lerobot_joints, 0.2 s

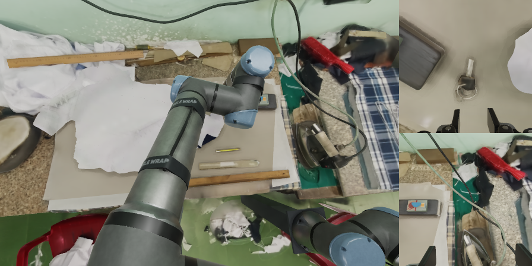R joints -73 -53 -112 -78 81 16, 370 -378 420, 48 -2 -87, -3 -100 0, 88. L joints -109 -114 -98 -52 96 129, 566 4 90, 14 7 -99, -54 84 -1, 35. Camera 291 159 748, 20 -6 -98, -9 -100 4
{"right_j1.pos": -73.0, "right_j2.pos": -52.9, "right_j3.pos": -111.6, "right_j4.pos": -77.9, "right_j5.pos": 80.9, "right_j6.pos": 16.1, "right_grip.pos": 100, "left_j1.pos": -108.7, "left_j2.pos": -114.0, "left_j3.pos": -98.1, "left_j4.pos": -51.7, "left_j5.pos": 96.4, "left_j6.pos": 128.8, "left_grip.pos": 40}

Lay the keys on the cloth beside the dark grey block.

{"right_j1.pos": -73.0, "right_j2.pos": -52.9, "right_j3.pos": -111.6, "right_j4.pos": -77.9, "right_j5.pos": 80.9, "right_j6.pos": 16.1, "right_grip.pos": 100, "left_j1.pos": -104.0, "left_j2.pos": -107.3, "left_j3.pos": -90.9, "left_j4.pos": -69.6, "left_j5.pos": 90.9, "left_j6.pos": 133.0, "left_grip.pos": 63}
